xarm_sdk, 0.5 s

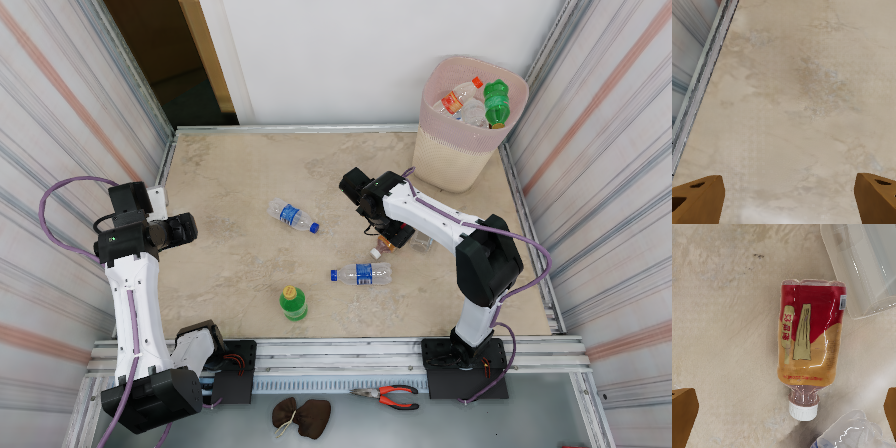R 306 -129 129, 31 -25 -92, -71 -70 -5, 92. L 231 377 238, 54 17 -83, 30 -95 0, 63. Camera -166 0 962, 49 0 -87, -1 -100 -1
right.set_servo_cartesian([306.2, -129.2, 128.6, -177.2, -23.1, -46.6])
right.set_gripper_position(842)
left.set_servo_cartesian([230.5, 377.1, 237.5, -179.9, -34.2, 17.4])
left.set_gripper_position(578)

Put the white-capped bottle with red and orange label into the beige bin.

right.set_servo_cartesian([297.0, -134.7, 117.4, -180.4, -22.3, -46.5])
right.set_gripper_position(850)
left.set_servo_cartesian([230.4, 377.1, 237.4, -179.8, -34.1, 17.3])
left.set_gripper_position(588)
